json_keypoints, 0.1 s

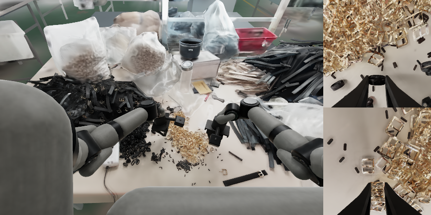R 478 -183 40, -16 8 -98, 40 92 1, 17. L 522 42 41, -4 -22 -98, -98 21 0, 22. Base. Camera 63 61 690, 70 0 -72, 0 -100 1
{"right": {"points": [497.3, -192.9, 157.6, 470.7, -199.9, 39.3, 485.6, -165.9, 39.8]}, "left": {"points": [527.7, 68.0, 158.1, 502.1, 46.6, 41.0, 542.7, 37.8, 41.1]}, "base": [0.0, 0.0, 0.000]}

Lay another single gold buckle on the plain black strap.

{"right": {"points": [493.1, -198.3, 176.9, 468.5, -202.3, 58.5, 480.9, -174.2, 59.0]}, "left": {"points": [528.6, 76.5, 179.2, 509.2, 54.2, 61.8, 540.2, 47.5, 62.3]}}
